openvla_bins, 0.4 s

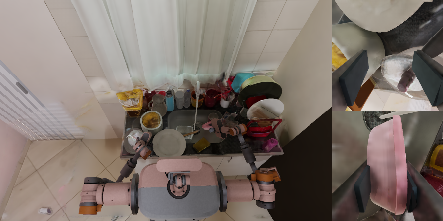R 350 126 1533, -27 -3 96, -38 -92 -14, 27. L -133 214 1400, 11 4 99, -45 90 1, 48. Camera 1504, -3 -55 -84

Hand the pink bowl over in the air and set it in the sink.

130 151 168 120 135 129 70 108 145 134 56 177 179 159
